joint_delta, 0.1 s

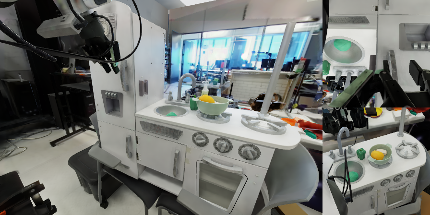R joints -3 2 17 -129 -7 159 9, 630 153 185, 49 8 -87, -19 98 -2, 38. Camera 349 -269 209, 77 55 -32, 59 -81 2

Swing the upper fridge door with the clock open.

R506584491582460496538499
